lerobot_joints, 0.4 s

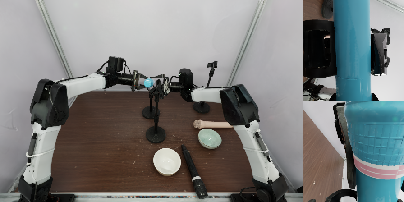R joints 27 137 104 31 -56 -61, 492 3 217, 13 99 -2, 49 -5 87, 85. L joints -27 126 109 -6 54 -96, 464 16 254, 12 -96 -23, 44 -16 88, 35. Camera -172 6 645, 78 0 -63, 0 -100 0
{"right_j1.pos": 26.8, "right_j2.pos": 137.1, "right_j3.pos": 104.5, "right_j4.pos": 31.4, "right_j5.pos": -55.8, "right_j6.pos": -61.2, "right_grip.pos": 91, "left_j1.pos": -26.7, "left_j2.pos": 125.6, "left_j3.pos": 108.6, "left_j4.pos": -5.6, "left_j5.pos": 53.9, "left_j6.pos": -95.9, "left_grip.pos": 38}

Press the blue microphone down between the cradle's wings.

{"right_j1.pos": 27.0, "right_j2.pos": 136.9, "right_j3.pos": 102.8, "right_j4.pos": 33.3, "right_j5.pos": -55.4, "right_j6.pos": -61.1, "right_grip.pos": 30, "left_j1.pos": -26.8, "left_j2.pos": 125.1, "left_j3.pos": 104.7, "left_j4.pos": -3.1, "left_j5.pos": 53.8, "left_j6.pos": -96.2, "left_grip.pos": 0}
